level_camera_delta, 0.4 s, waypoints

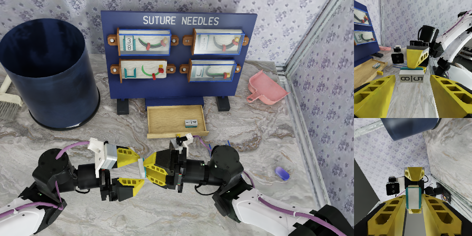R 0 642 242, -100 4 7, 2 96 -26, 27. L -26 645 235, 98 5 19, 20 -27 -94, 63. Camera 841, 9 85 51, 99 -11 0

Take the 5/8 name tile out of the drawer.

R500500500501500500487 L501497502501500499496
